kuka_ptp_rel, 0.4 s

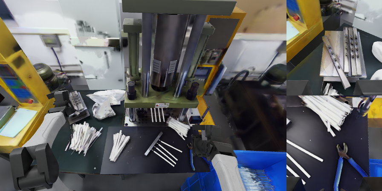R joints -11 61 51 -50 -6 -10, 222 -315 187, 49 0 -87, 0 -100 -1, 27. L joints 11 100 81 -19 -19 -15, 461 417 227, 66 46 -59, 57 -82 0, 19. Camera -47 -7 909, 69 -4 -72, -2 -100 3

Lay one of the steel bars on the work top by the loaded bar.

R: GRIP(27.1)
L: PTP_REL {A1 -1.96, A2 13.67, A3 16.45, A4 -4.55, A5 -9.66, A6 -7.71}
L: GRIP(19.8)
